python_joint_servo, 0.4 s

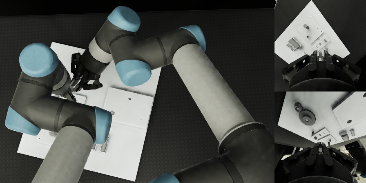R joints -164 -55 88 -108 -51 68, 518 204 108, -36 56 -75, -84 -54 0, 11. L joints -197 -81 118 -128 -90 -140, 499 236 119, 1 0 -100, 84 54 1, 26. Camera 246 34 1099, 24 -1 -97, -5 -100 0
right.servo_j([-2.860, -0.957, 1.528, -1.893, -0.883, 1.193])
right.gripper.move(0.011)
left.servo_j([-3.447, -1.415, 2.063, -2.227, -1.569, -2.448])
left.gripper.move(0.026)

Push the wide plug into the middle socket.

right.servo_j([-2.860, -0.957, 1.528, -1.895, -0.883, 1.193])
right.gripper.move(0.000)
left.servo_j([-3.445, -1.409, 2.063, -2.223, -1.570, -2.437])
left.gripper.move(0.000)
